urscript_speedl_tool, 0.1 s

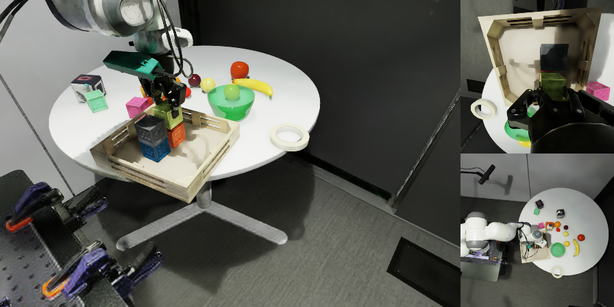R -175 376 612, 0 100 1, -86 0 50, 48. Camera 483, -1 65 76, 100 1 0

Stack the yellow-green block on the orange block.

speedl(in_tool([-0.003, -0.001, 0.072, 0.00, 0.00, 0.00]), a=5)
rq_move(229)
